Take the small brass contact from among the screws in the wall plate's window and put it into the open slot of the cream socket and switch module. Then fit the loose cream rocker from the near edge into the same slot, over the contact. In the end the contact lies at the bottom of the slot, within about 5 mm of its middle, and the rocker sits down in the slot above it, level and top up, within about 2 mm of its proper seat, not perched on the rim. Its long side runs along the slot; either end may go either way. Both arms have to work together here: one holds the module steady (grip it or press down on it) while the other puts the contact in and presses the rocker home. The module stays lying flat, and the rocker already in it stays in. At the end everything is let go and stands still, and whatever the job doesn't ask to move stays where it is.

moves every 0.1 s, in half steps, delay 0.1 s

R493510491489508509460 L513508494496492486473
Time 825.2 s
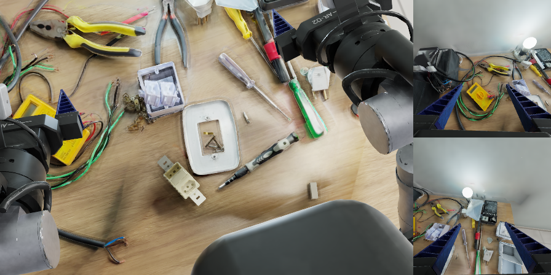C580 R537720344464555575589497545104e577718247 L436727308490560580599497515104e457720203

R483520481476518515460 L524518487495484471473
R472530471464530524460e471498524 L538526481492476455484e514502496
R462538462455538531460e468496525 L547536474489468445500e513502492
R464544458452542528460 L552542471485466446500
R459542458455544527468 L557542471484466444500
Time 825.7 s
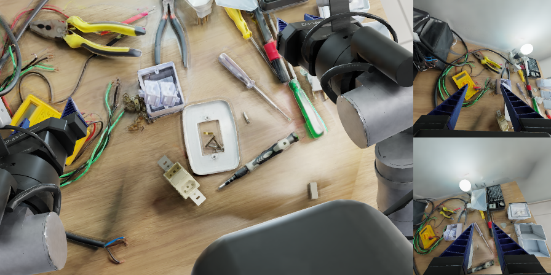C580 R532728337470570565595525517036e571718250 L444733304497567574586465536077e461720203

R472522478476524515484e501496522 L531522483492480468500e516500497
R491506495493504502495e530496519 L507510492496496494500e502500494
R487518483480522508500 L524518487491484478500
R485518482482522509500e492496510 L523516489491484476500e504500495
R486506493494504504500e518498515 L510508495496496492500e501500496
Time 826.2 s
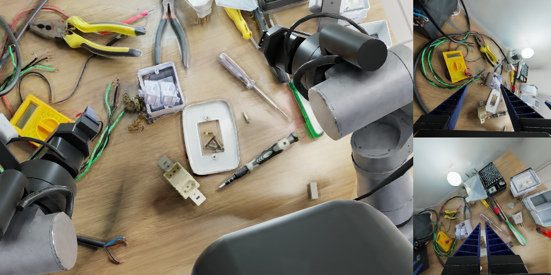C580 R526734331475580554592538487012e568717255 L452738300503573568566447554077e465721202

R488518485482522509500 L524518487491482476500
R472538465463546515500 L545534475483464456500
R460544457458552517500e587464591 L555544468479462450500
R471550456456560510500e588448607 L557542471477462450500e495500479
R465556448452566509500e544452587 L555542470475460451500e496500480
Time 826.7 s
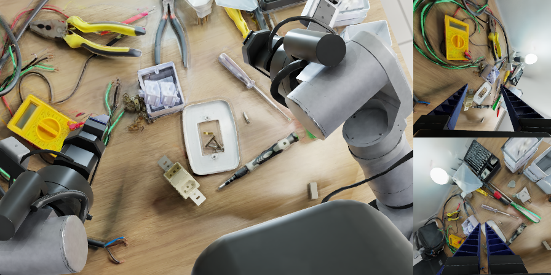C580 R520740325478588542578541454012e574714263 L461745296511578561530438573077e467721199

R465558448452574505500e512456574 L551542469473458455500
R465556450455574501500e485466556 L553542468473458455500
R465552454461572497500 L555542468471456456500e500498481
R468548457466562495500 L555542470470456458500e496498482
R462558457470558494500 L555540470469458462500
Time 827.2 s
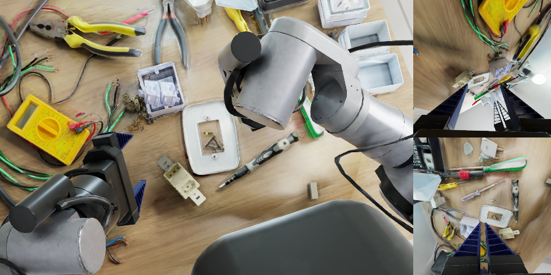C580 R511753312493599515530517406012e574706277 L475755288524584549472458586077e468720195

R462570457474558491500 L553540470467456461500
R467568465481536493500e466498499 L550536473469460466500e500498487
R477560480491516497500e492492510 L540532476473466474500e494498487
R493542495499506497500 L529522483481478483500
R494530494 L521516488487486487500
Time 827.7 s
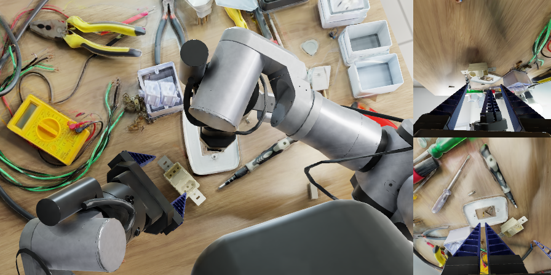C580 R503768304500600500497500400012e565706276 L486763282534587537435494576077e468720193

R494514498 L511508493494492494500e489500494
R499506497e504492512 L504504495e483500494
Re506490515
R502500505
hold
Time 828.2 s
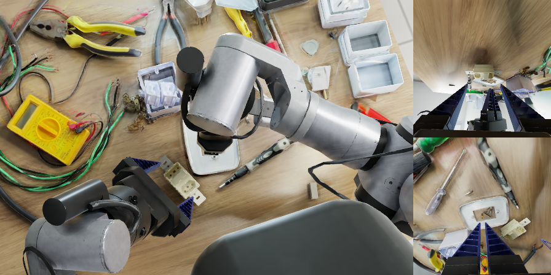C580 R502771304500600500497500400012e565706277 L488765280536587534431500572077e467720192

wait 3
R498514499500498500500 L500514500
R496528499500496500500 L499524497
R498530499499494497500 L499528491e467498486
R499520497e506486519 L498520493e453496488
R500514500e511482523 L498518495
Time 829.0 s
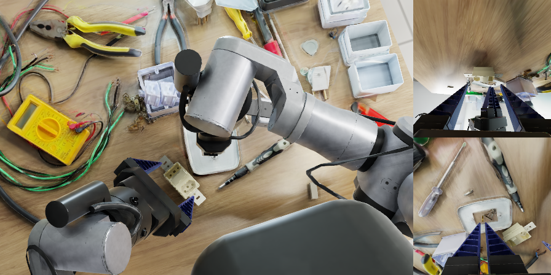C580 R501775303500600499499499400012e565705277 L488769280536586535431499572077e464720190

R504512506 L503516499
R503514499 L501518496e465496496
R500510500 L499514496e453494496
R500510500e507492511 L497512497
R499510497e506490513 L502512501
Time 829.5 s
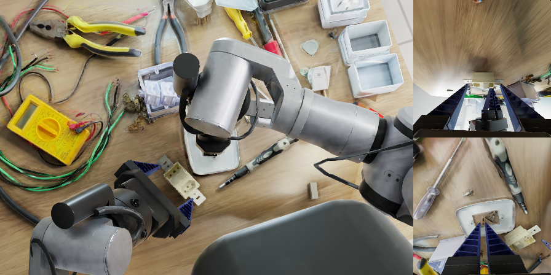C580 R501778304500600499500499400012e566703280 L488772280536587535431499572077e456719189

R503510503 L499514497e468494500
R502506501 L499508497e468494500
L499504497
hold
hold
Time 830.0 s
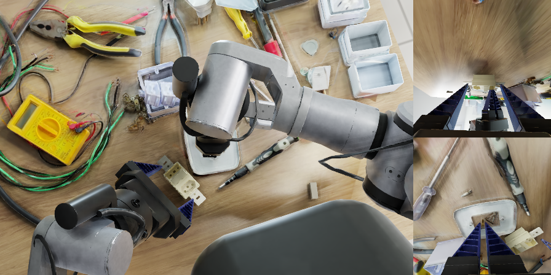C580 R501779304500600499500499400012e566702281 L488774280536587535431499572077e452718189

hold
R500502500500500500489 L500502500500500500460
R500502500500500500489 L500502500500500500460
L500500500500500500460
L500500500500500500460
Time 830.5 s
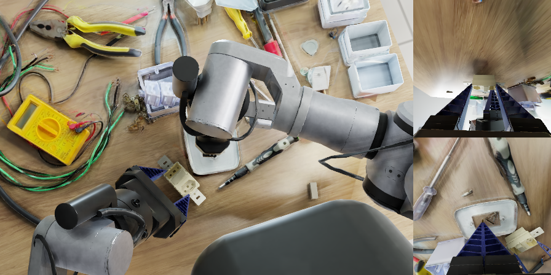C580 R501779304500600500500500400003e566702281 L488774280536587535431499572056e452718189

L500500500500500500460
L500500500500500500460
R501478498
R501456498
R488432492501480503499
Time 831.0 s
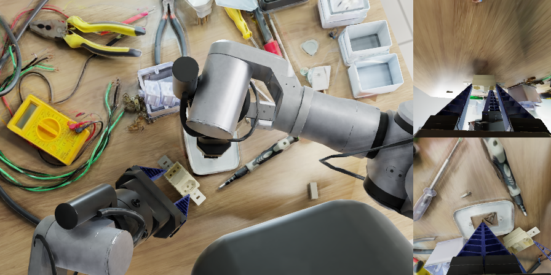C580 R502777303501600499500499400003e566702282 L488774280536587535431499572056e452718189

R476422483501458503499 Le473494503
R469446474503442503499 Le469492504
R467474467503434503499e481466530
R464492458502434501499e473468524
R462496462503432499499
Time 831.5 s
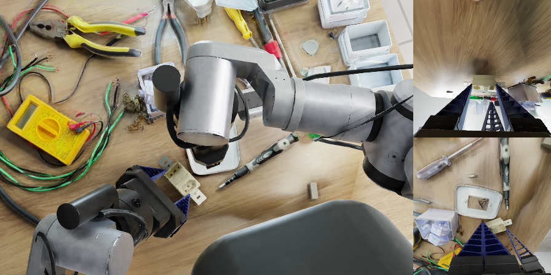C580 R496766296500600499544499410003e563696287 L489774280536586535431499573056e449717190

R458504456500452500499
R457510460502474501499 Le478494503
R466510471502488501499 Le478494503
R477506481e481484506
R489512496e492484510
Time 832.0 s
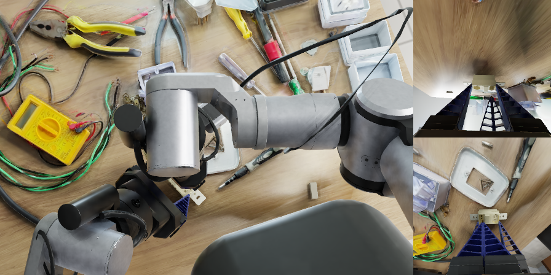C580 R487768285501600499569499428003e554694287 L488774280536587535431499572056e447717190

R496518505
R501512503
hold
R496498499
R496498501
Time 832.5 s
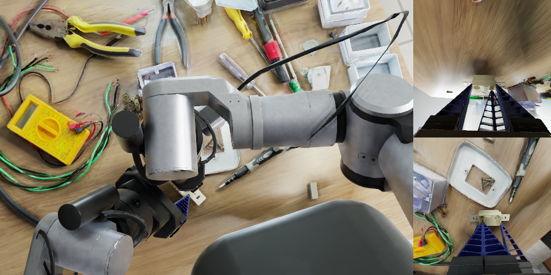C580 R487771286501600500569499428003e553693288 L488774280536587535431499572056e447717190

R496498501
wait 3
R499504502
R499508502
R500510500
R503512499
R503508499
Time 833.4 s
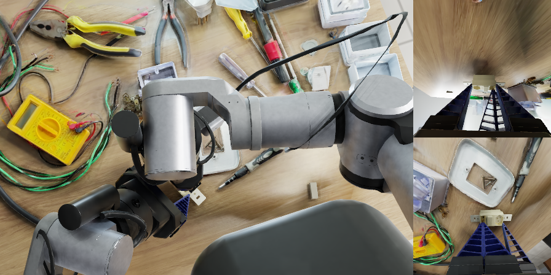C580 R486772286500600500569500428003e553693287 L488774280536587535431499572056e446717190

R503504499e502494507
Re502492507
R502500505
R503500503
hold
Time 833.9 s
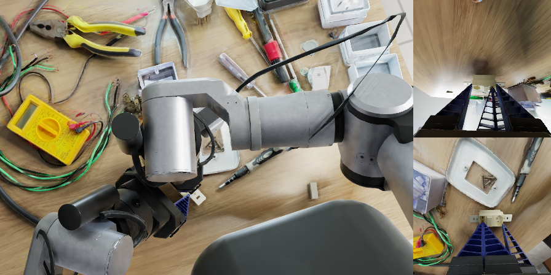C580 R486772285500600500570500428003e553692288 L488774280536587535431499572056e446717190

R502500501500502500514
R502500501500500500507
hold
hold
hold
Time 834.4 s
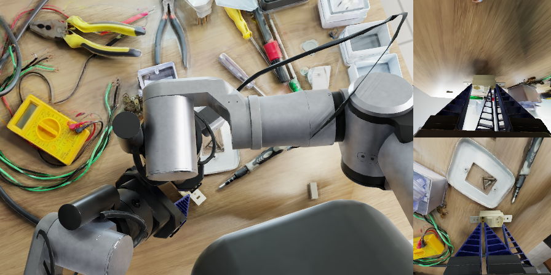C580 R486772286500600500569500428008e554692288 L488774280536587535431499572056e446717190

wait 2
R502480501
R504458501
R546460507499490502500
R593476511499480502500
R628494498500462500500
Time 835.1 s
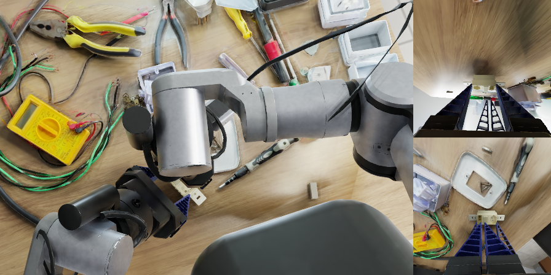C580 R493766287500600500573500432008e561690291 L489774280536587535431499572056e446717190

R627498474500444500500
R632502467500440500500
R632502467499440502500
R634504468498440499500
R633504470498440499500
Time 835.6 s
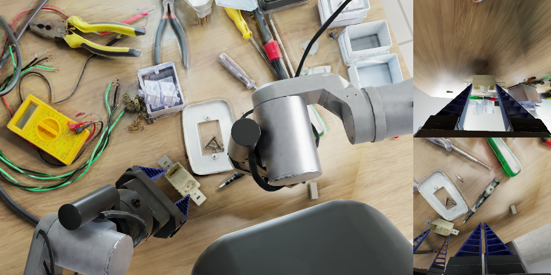C580 R532766281501600500598500482008e593684292 L489774280536587535431499572056e446717190

R601516478500458500500e588476467
R570528482500476500500e560494466
R534526486497490501500
R518522496
R504512501
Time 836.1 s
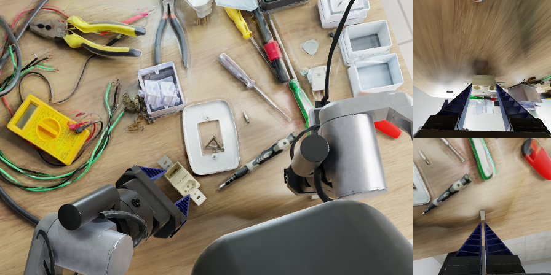C580 R548771278500600500600500504008e608679287 L489774280536587535431499572056e446717190

R502504501
hold
hold
R498512499502498501517
R498520499502496501517
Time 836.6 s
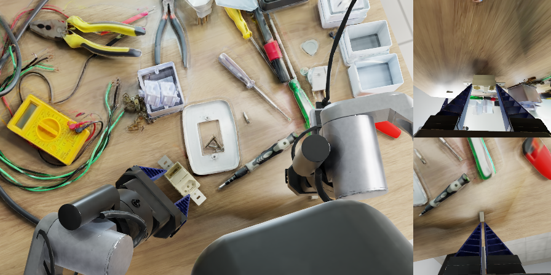C580 R549772278500600500600500504011e609680286 L489774280536587535431499572057e446717190

R500520494498494499510
R499516497
R499514497
R499514497
R499514497
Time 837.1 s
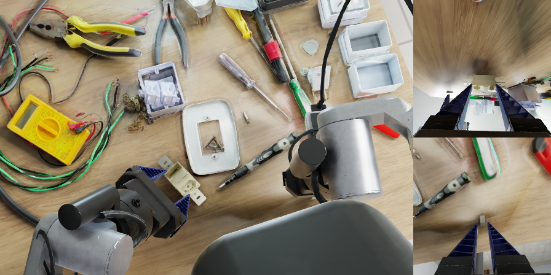C580 R548776278500600500600500507024e608682286 L489774280536587535431499572057e446717190

R499514497
R501510498
R501504498
hold
hold
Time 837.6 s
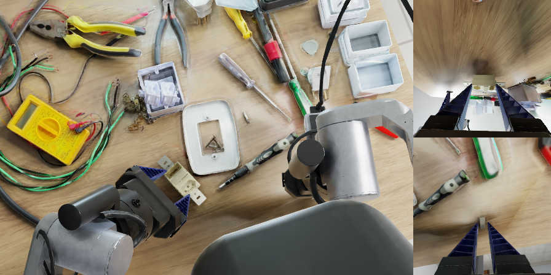C580 R548779278501600500600499507024e607683285 L489774280536587535431499572057e446717190

hold
R501502498500498500477
R501502498500498500477
R500500500500500500489
R500500500500500500491
R500500500500500500491
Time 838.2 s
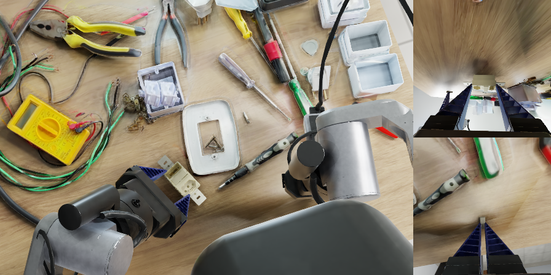C580 R548779278501600500600499507010e607683286 L489774280536587535431499572057e446717190

R500500500500500500491
R500474500
R500450500
R459434513502516501491
R423430522502532501491
R381456533503546503491
R364484540501558503491
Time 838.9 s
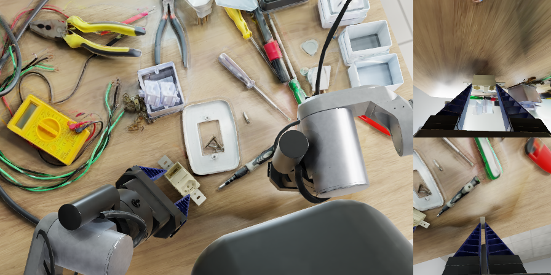C580 R538766279501600500599499490010e600683289 L489774280536587535431499572057e446717190

R355496539499560502491e376550510
R358496542502562501491e372538502
R360498538503562499492
R360498536501560498491
R392504511500540500491
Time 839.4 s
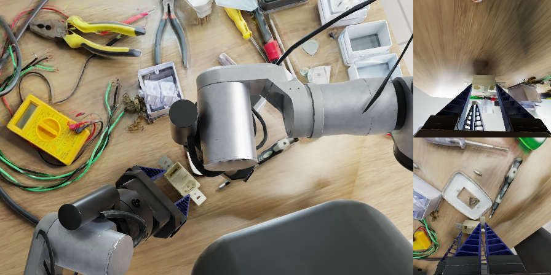C580 R501765288500600500579500438010e570692291 L489774280536587535431499572057e446717190

R427512490500520500492
R460514482501508498491
R476508483
R492514493e490490505
R496520499e497490508
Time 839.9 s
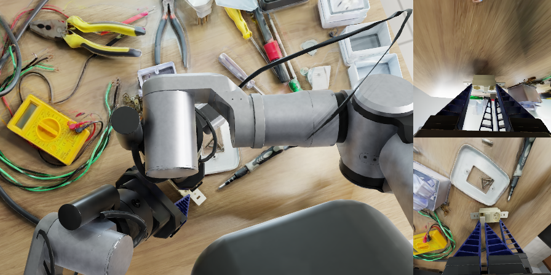C580 R486768285500600499569499428010e554693288 L489774280536587535431499572057e446717190

R504514508
R502504505
hold
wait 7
R504504501
R505508504
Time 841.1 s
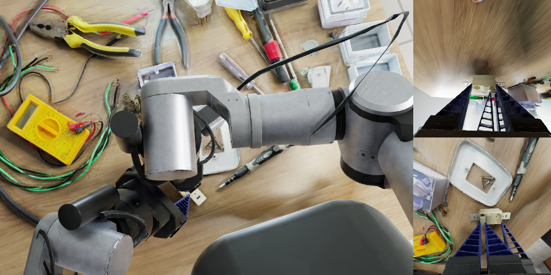C580 R486770286501600500569500428010e553692288 L489774280536587535431499572057e446717190

R504508501
R503508499
R501508498
R500508500
R501506498e500492506
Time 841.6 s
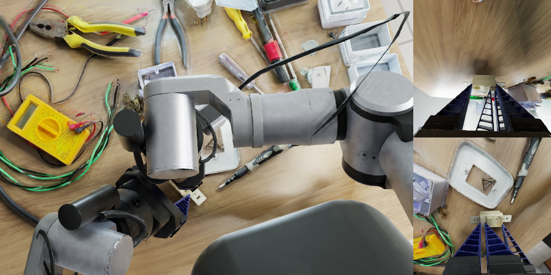C580 R487771286501600500569500428010e554692288 L489774280536587535431500572057e446717190

R501504498e500492506
hold
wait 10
R501498498
R501494498
R503496499
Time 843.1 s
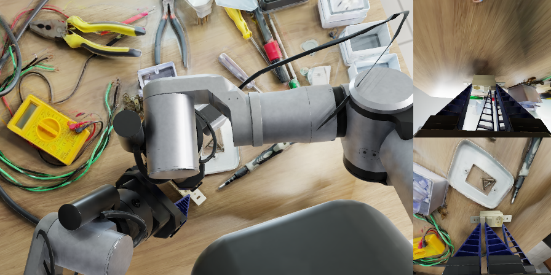C580 R487772286500600500569500428010e553691289 L489774280536587535431500572057e446717190

R501502498
R501504498
R499506497
R499504497
R501504498e501494504
Re501494504
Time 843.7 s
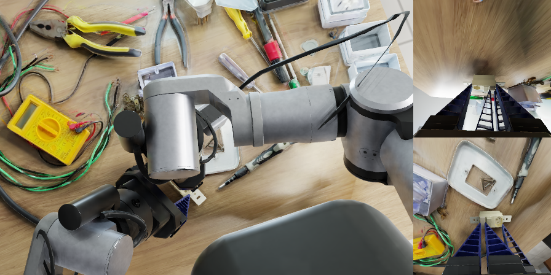C580 R487772286500600500569500428010e554691289 L489774280536587535431500572057e446717190

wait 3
R501500498
R501498498
hold
R499500497
R499502497
R501504498
hold
hold
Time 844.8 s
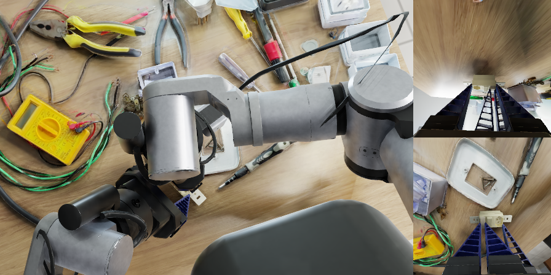C580 R487772286500600500569500428010e553690290 L489774280536587535431500572057e446717190

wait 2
R500500500500498500514
R498500499500498500505
R500494500
R501488498
R498488499
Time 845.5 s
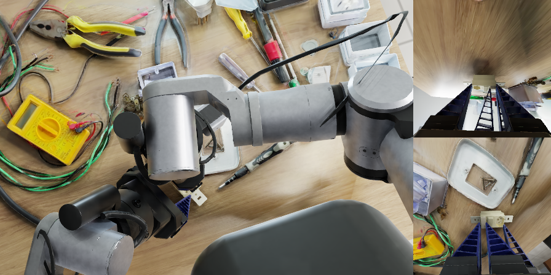C580 R487772286500600500569500428014e553690290 L489774280536586535431500573057e446717190

R498494499
R497496501
R497496501
R497496501
R497496501
R497496501
R497498501
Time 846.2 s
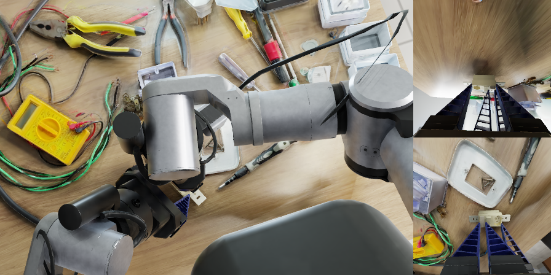C580 R487771286501600500570499428014e553690290 L488774280536587535431499572057e446717190

hold
hold
R497498501500500500487
R497500501500500500487
R500500500
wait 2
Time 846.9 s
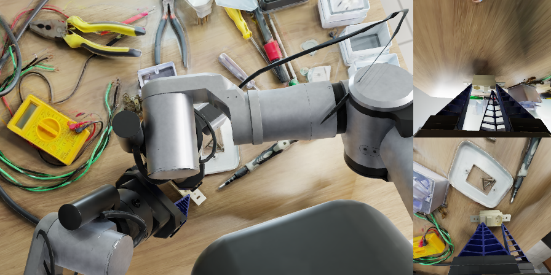C580 R487771286501600500570500428000e553689290 L488774280536587535431499572057e446717190

hold
R500502500
R499504502
R499506502
R500506500
R502504501
R502504501
R502496501
R502488501
R502476501
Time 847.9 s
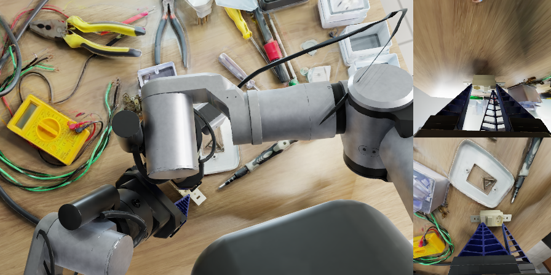C580 R487771286501600500570500428000e553689290 L488774280536587535431499572057e446717190

R499466502
R497478501
R497492501
hold
hold
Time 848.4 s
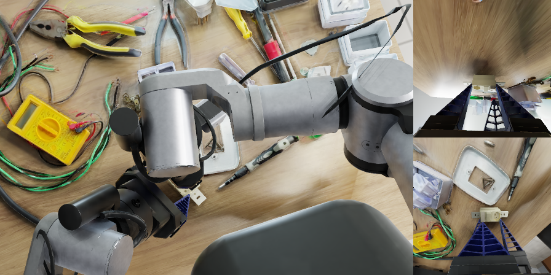C580 R486766286500600500570500428000e553688291 L488774280536587535431499572057e446717190

R502500501500502500530 L500500500500500500518
R500500500500500500530 L500500500500500500518
R500500500500500500522 L500500500500500500516
hold
hold
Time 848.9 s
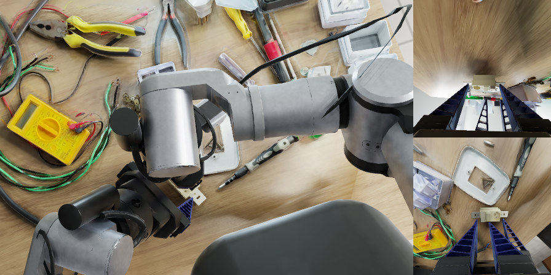C580 R486766286500600500570500428030e554688292 L488774280536587535431499572073e446717190

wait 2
R511490510 L500492500
R523480520 L502484501
R526474528 L502480501
R523474525 L501480503
R523474525 L499480502
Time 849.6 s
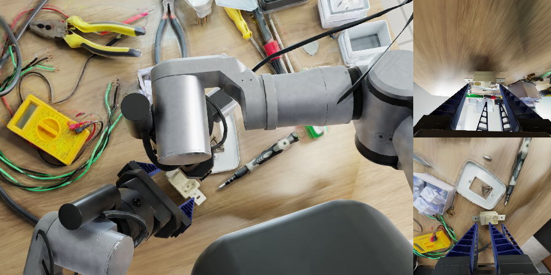C580 R491763290501600500569499428030e558686294 L489771280536586535431500572073e446717191

R525474526 L499478502
R513484517 L500486500
R502496505 L500496500
hold
hold
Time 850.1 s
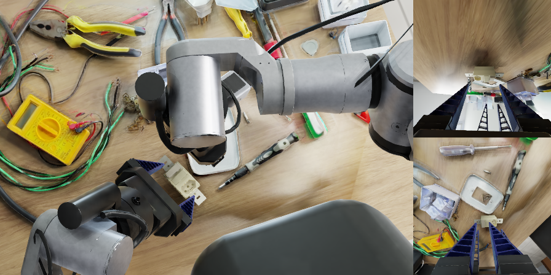C580 R495759294501600500569500428030e562684296 L489768281536586535431499573073e446717192

hold
hold
hold
hold
hold
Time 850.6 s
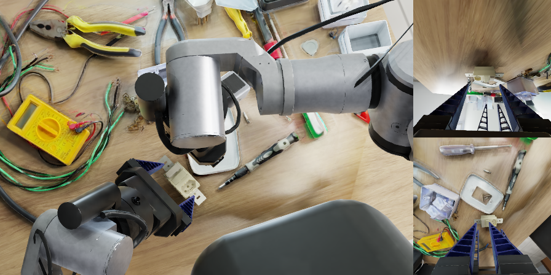C580 R495759294501600500569500428030e562684296 L489768281536586535431499573073e446717192

hold
hold
hold
hold
hold
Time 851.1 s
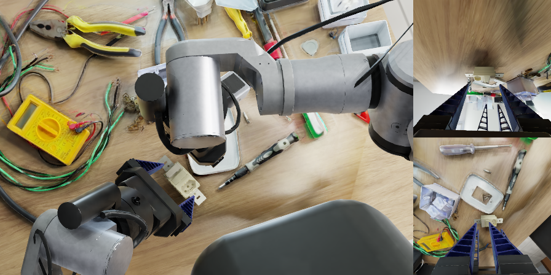C580 R495759294501600500569500428030e562684296 L489768281536586535431499572073e446717192

done
